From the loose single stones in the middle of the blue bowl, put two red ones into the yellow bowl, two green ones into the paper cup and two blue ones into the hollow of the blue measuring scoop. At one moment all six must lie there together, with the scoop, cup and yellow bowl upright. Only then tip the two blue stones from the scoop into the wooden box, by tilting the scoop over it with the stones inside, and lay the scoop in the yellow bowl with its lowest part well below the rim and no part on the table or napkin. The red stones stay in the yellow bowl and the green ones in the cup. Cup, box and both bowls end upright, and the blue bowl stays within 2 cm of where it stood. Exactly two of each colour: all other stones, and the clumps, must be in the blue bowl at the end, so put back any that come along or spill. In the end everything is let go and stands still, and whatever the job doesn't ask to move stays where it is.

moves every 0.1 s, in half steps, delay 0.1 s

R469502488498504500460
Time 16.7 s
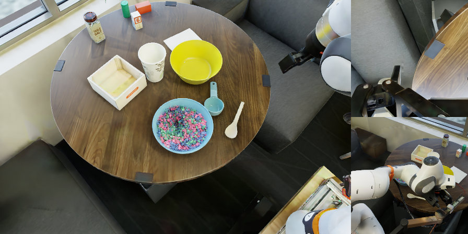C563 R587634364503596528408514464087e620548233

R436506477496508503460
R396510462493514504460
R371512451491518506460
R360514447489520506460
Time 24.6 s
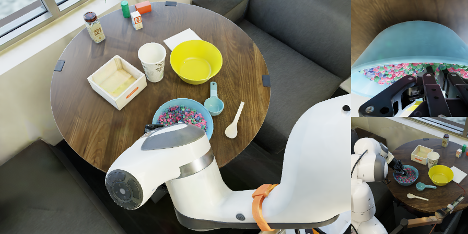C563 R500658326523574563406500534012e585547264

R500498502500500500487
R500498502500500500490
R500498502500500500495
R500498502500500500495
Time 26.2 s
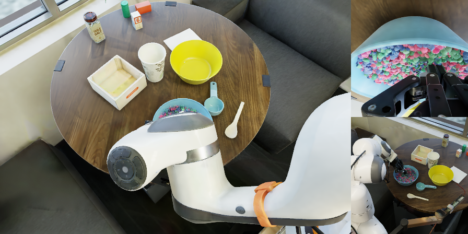C563 R499656327519583553406500533005e588546261

R509462506442490518495
R506474499452490516495
R501484494460490512495
R496492491473492508495
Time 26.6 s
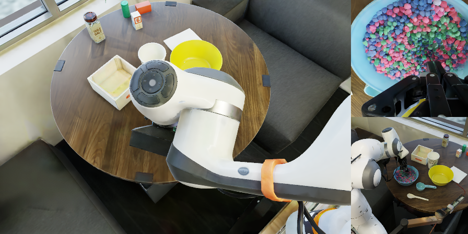C563 R501650329509595529405500530005e593544257

R494498489482494504495
R493502487490496500495
R493502487492498500495
R493502487494498499495
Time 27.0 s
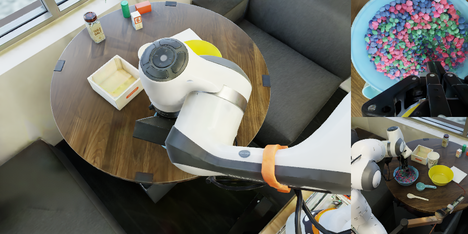C563 R501649329506597523404499528005e594544257

R493502487494498499495
R496502489494498499495
R496502491
R499502494
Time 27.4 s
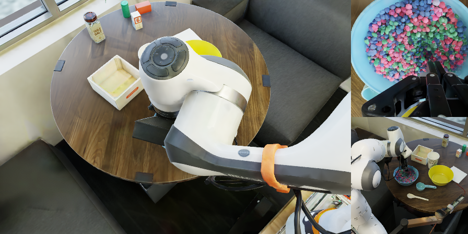C563 R500649328505598521404499527005e594544257

R499502496
hold
hold
hold
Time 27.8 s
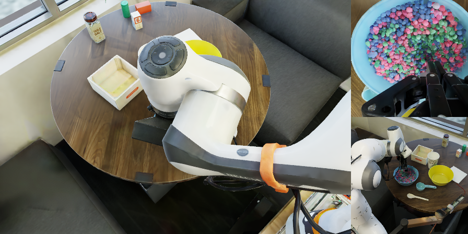C563 R500649328506598520404500527005e594544257

hold
hold
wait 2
R498480511
R494460520500498500495
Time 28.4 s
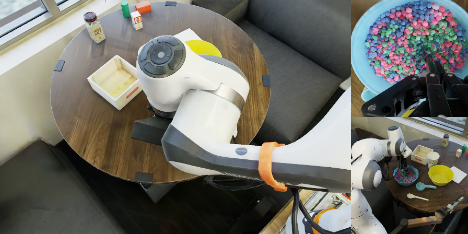C563 R500649328506598520404500527005e594544258

R482444559496492501495
R472434594492486502495
R462438624490484502495
R454448642486482503495
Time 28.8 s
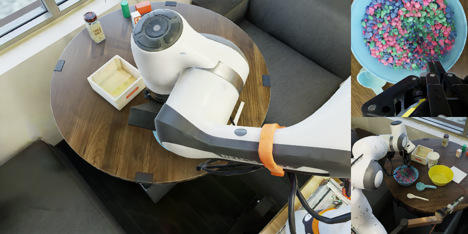C563 R498641335505598519403500523005e593545260

R449462647484482503495
R445468648484480501495
R443482640484484501495
R444490632484486501495
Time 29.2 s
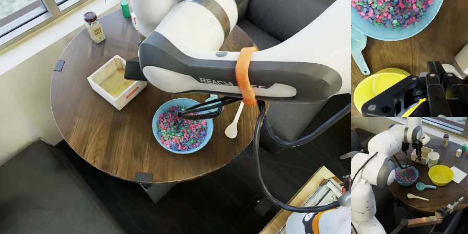C563 R493633355502599513401500514005e587548275

R449504619486490501495
R453512610486494501495
R460518594488496500495
R466518583490498500495
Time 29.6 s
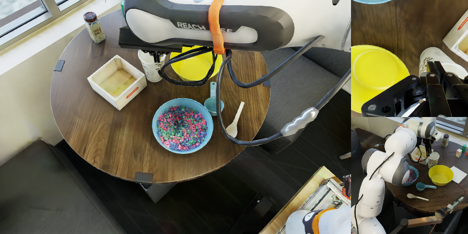C563 R486634372500600503400500510005e579557292

R473514567494498499495
R478510553
R485502538
R491498524
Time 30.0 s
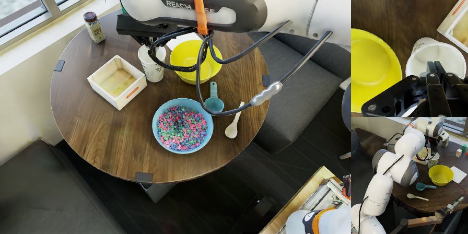C563 R483637379499600498400499509005e575563300

R495494515
R496494511505498497495
R498496509505498497495
R500498508505500497495
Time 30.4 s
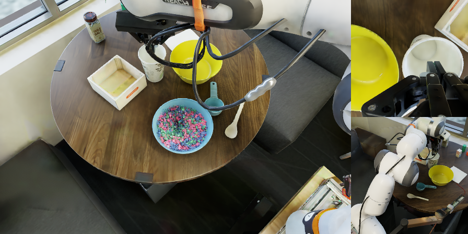C563 R482636380499600498400499509005e574565301

R500500508
R501500506
R501500504
hold
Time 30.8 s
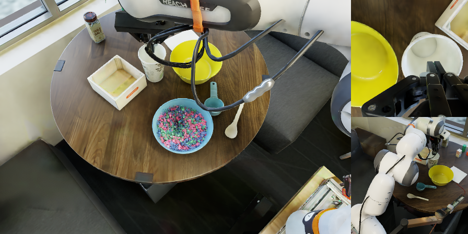C563 R482636381500600500400500508005e573565301

hold
hold
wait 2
R498522498
R498544498
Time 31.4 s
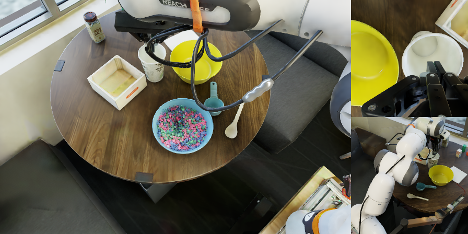C563 R482636381500600500400500509005e573565302

R498558500
R498568500
R500562500
R500552500
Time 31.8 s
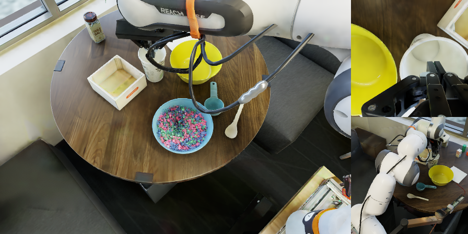C563 R482643381501600499400501509005e572567303

R502540500
R502530500
R502520498
R502512498
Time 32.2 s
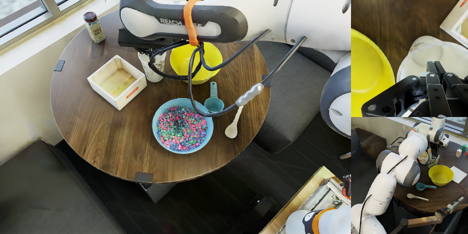C563 R482649381501600498400501509005e572568304

R502506498502500502514
R502504500502500502507
R502504500502500502506
R502504500
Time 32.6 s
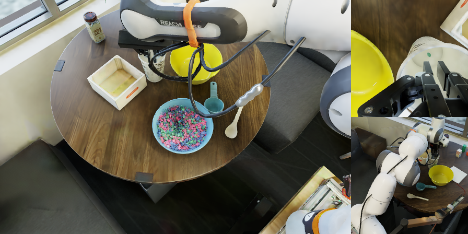C563 R482650381501600499400501509013e572568304

R504502497
R505500497
R505498497
R505496497
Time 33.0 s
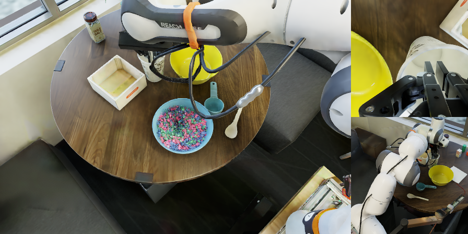C563 R482651381500600499400500509011e572567303

R504496497
R502496500
hold
R500466500
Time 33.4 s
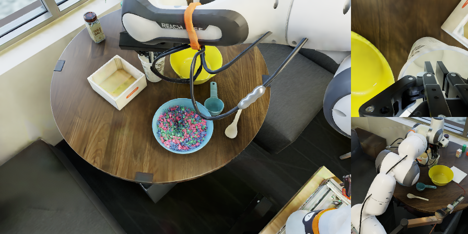C563 R482650381501600500400501509011e573566303

R500434500
R504396489504502499500
R509370476506504499500
R525400434517512494500
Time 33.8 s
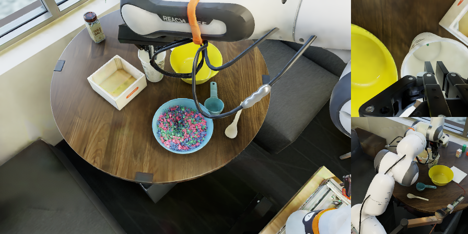C563 R483642381500600502400500510011e574564300

R539440394529518490500
R556484364536522486500
R569510349544524485500
R579520347546526484500
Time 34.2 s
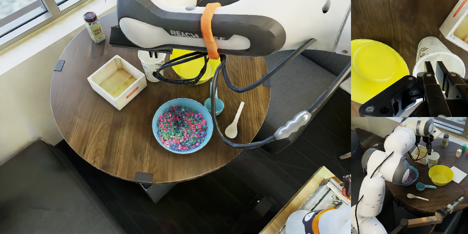C563 R486632369504599516402501519011e579554287

R585520350548526486500
R583520356547526488500
R578520363547526490500
R564536387541520491500
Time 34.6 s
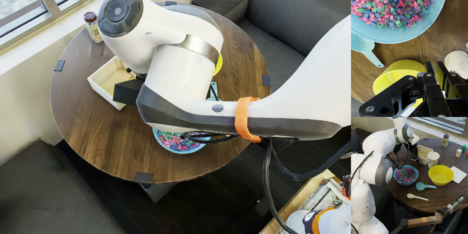C563 R496635347516592536406504533011e588546268

R551554410533516493500
R532568446522510496500
R515576474512506500500
R499570494506502501500
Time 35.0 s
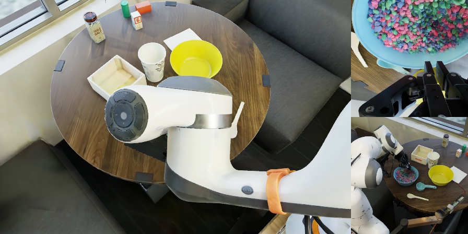C563 R505643332524584549409501542011e593545258

R488564502
R480552502
R476542503
R476526503
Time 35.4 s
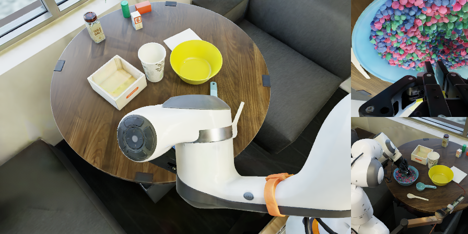C563 R507652332524582551410500543011e592545259

R476514503
R476504503
R476502503
R476500503
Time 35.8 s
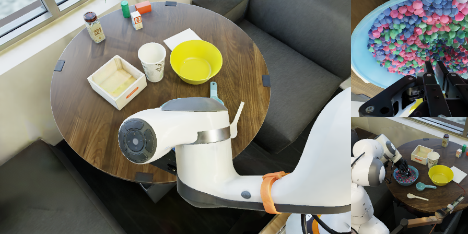C563 R507655332524582551410500543011e590545261

R478500503
R480500504
R487500505
R495500505
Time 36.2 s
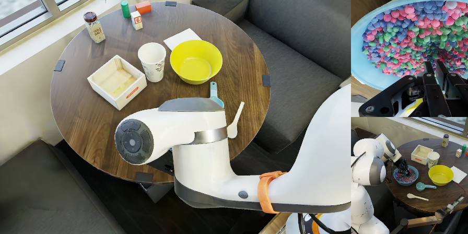C563 R504655331523583551409499542011e590545261

hold
hold
R504498499
R504498499
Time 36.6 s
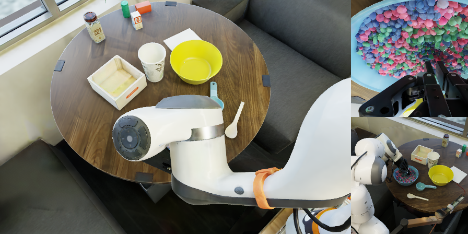C563 R503655332523583551409500542011e589546263

R504498499
R506498499
R504498499
R504498499
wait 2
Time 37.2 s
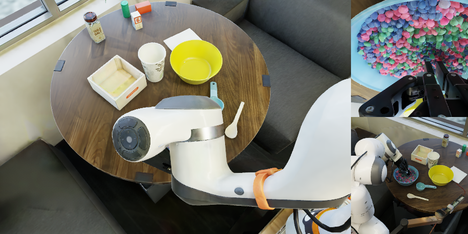C563 R504655332524583551409500542011e589546263

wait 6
R502504500
R502510500
R502514500
R502518500
R502522500
R500522498
R498522498
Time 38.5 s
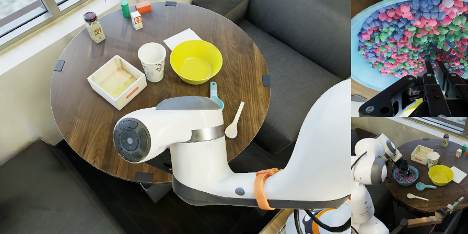C563 R504655332524582551409500542011e589546263

R498520498
R496520499
R496518499
R495518497
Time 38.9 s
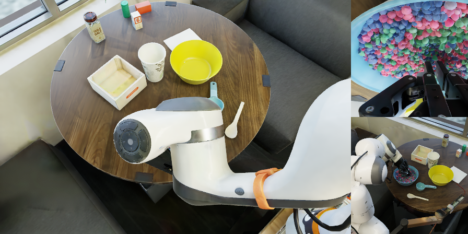C563 R505656332524582551409500542011e588546263

R495516497
R495516497
R496514499
R494512499
R496508499
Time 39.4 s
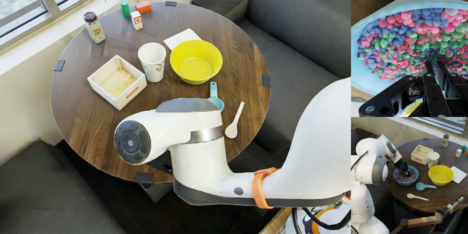C563 R504658332524582551409500542011e588546264

R498504500
hold
hold
hold
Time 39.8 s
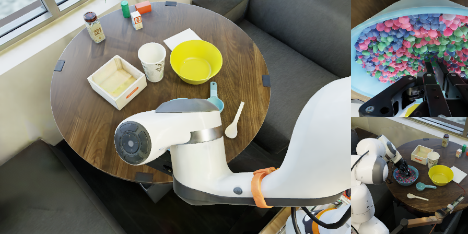C563 R504658332524583551409500542011e588546264

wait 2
R502500500498500500488
R502500500498500500488
R502500500500500500490
R502500500500500500493
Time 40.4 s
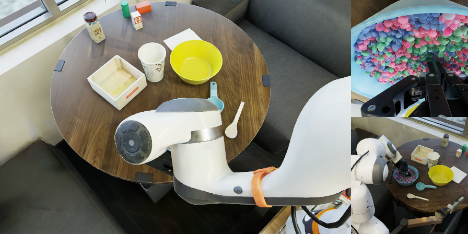C563 R504659332523583551409500542006e588546264

R502498500500500500493
R502498500500500500493
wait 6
R502486500494498501493
R500472500489498504493
R500462502471492510493
R501454504459488517493
